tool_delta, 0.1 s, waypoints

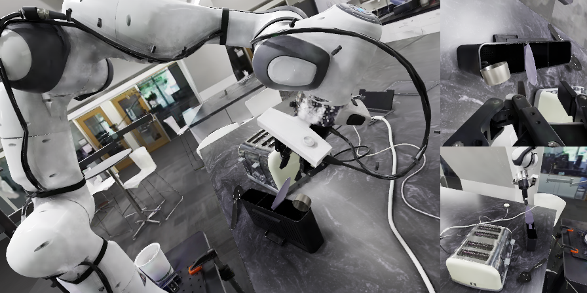R 34 300 515, -49 77 41, -38 -61 69, 43. Camera 522, -16 30 94, 88 47 0

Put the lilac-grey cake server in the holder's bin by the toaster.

R500500526502496498499
